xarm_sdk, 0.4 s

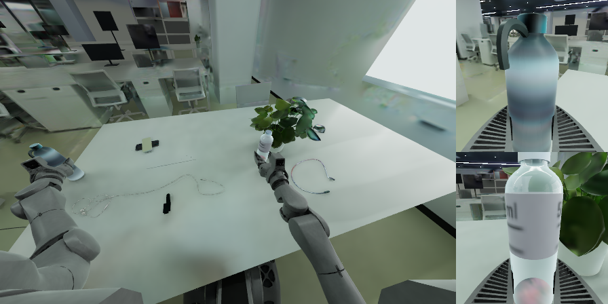R 537 -172 127, 96 6 -26, 6 -100 0, 65. L 493 885 114, 67 68 -30, 71 -70 0, 65. Base. Camera 58 21 629, 70 -1 -71, -2 -100 0
right.set_servo_cartesian([537.2, -171.5, 127.1, -179.0, -75.0, 2.3])
right.set_gripper_position(462)
left.set_servo_cartesian([492.7, 885.4, 114.0, -179.6, -72.4, 45.0])
left.set_gripper_position(457)
base.move(0.0, 0.0, 0.0)

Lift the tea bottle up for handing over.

right.set_servo_cartesian([532.7, -138.0, 128.4, -178.5, -74.5, 5.6])
right.set_gripper_position(171)
left.set_servo_cartesian([491.5, 884.2, 113.8, -179.4, -73.4, 44.9])
left.set_gripper_position(786)
base.move(-0.1, 0.0, 0.0)
